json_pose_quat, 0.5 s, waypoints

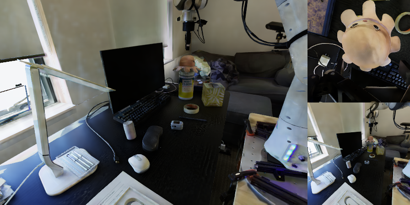R 562 -406 347, 0 2 -100, -41 91 2, 87. Camera 165 633 482, 50 -76 -43, -85 -53 -4
{"arm": {"position": [0.562, -0.406, 0.347], "rotation": [0.000, -0.210, 0.978, 0.008], "gripper": 0.087}}

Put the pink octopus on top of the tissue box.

{"arm": {"position": [0.556, -0.402, 0.281], "rotation": [0.000, -0.287, 0.958, 0.003], "gripper": 0.088}}
